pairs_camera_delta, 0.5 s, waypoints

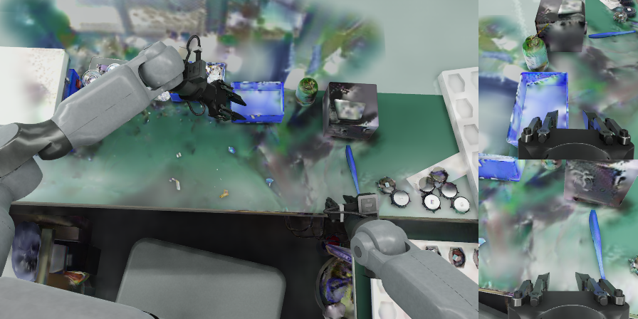R 246 99 1166, -8 -21 98, 99 -13 5, 41. L 10 -124 1187, 65 23 73, 0 95 -30, 40. Camera 1184, 0 -30 -95

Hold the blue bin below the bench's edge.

R: position x=+70 y=-11 z=+8 rotation rx=+0.2 ry=+0.5 rz=+0.3 grip=-1 | L: position x=+15 y=+14 z=+49 rotation rx=-0.3 ry=-0.6 rz=-1.0 grip=-40
